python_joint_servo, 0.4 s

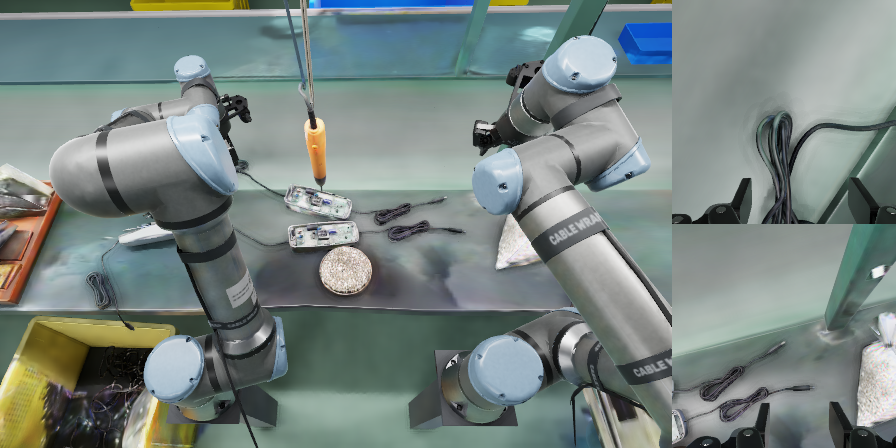R joints -67 -61 -115 -76 82 36, 398 -319 349, 33 -1 -94, -24 -97 -8, 44. L joints -75 -115 -98 -57 88 74, 623 326 75, 1 -4 -100, -86 -52 1, 69. Camera -139 -12 983, 50 2 -86, 1 -100 -2
right.servo_j([-1.166, -1.060, -2.007, -1.334, 1.436, 0.636])
right.gripper.move(0.044)
left.servo_j([-1.304, -2.007, -1.712, -0.996, 1.538, 1.289])
left.gripper.move(0.069)

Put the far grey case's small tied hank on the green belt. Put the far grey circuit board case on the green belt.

right.servo_j([-1.136, -1.410, -2.042, -1.168, 1.608, 1.171])
left.servo_j([-1.281, -1.900, -1.797, -1.124, 1.272, 1.714])
left.gripper.move(0.088)
